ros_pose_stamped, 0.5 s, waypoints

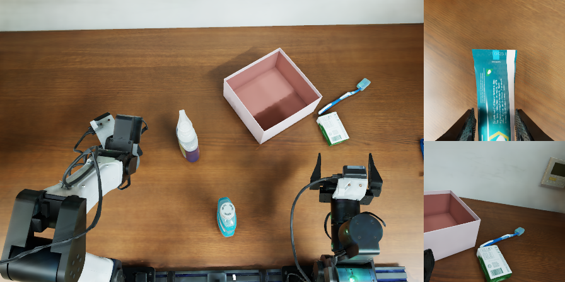R 244 -276 193, 99 -14 -5, -13 -96 24, 98. L 338 271 46, 47 40 -79, 58 -81 -7, 30. Camera -1 7 920, 37 0 -93, -1 -100 -1
right_pose: {position: {x: 0.2443, y: -0.2764, z: 0.1925}, orientation: {x: 0.723, y: 0.036, z: 0.678, w: 0.131}}
right_gripper: {position: 0.0984}
left_pose: {position: {x: 0.3376, y: 0.2714, z: 0.0465}, orientation: {x: -0.904, y: -0.276, z: -0.299, w: 0.131}}
left_gripper: {position: 0.0297}

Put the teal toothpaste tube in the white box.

right_pose: {position: {x: 0.2443, y: -0.2764, z: 0.1928}, orientation: {x: 0.723, y: 0.036, z: 0.678, w: 0.131}}
left_pose: {position: {x: 0.3490, y: 0.2696, z: 0.0644}, orientation: {x: -0.894, y: -0.281, z: -0.327, w: 0.120}}
left_gripper: {position: 0.0099}
